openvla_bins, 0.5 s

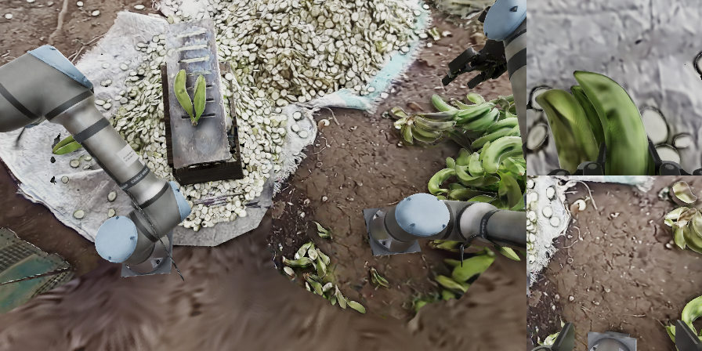R 529 -248 747, -25 41 88, 97 2 26, 87. L -791 -333 1213, -18 15 97, 71 -66 23, 36. Camera 1032, -1 -39 -92

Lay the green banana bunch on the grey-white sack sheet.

128 128 128 128 128 128 255 129 130 132 128 128 128 0
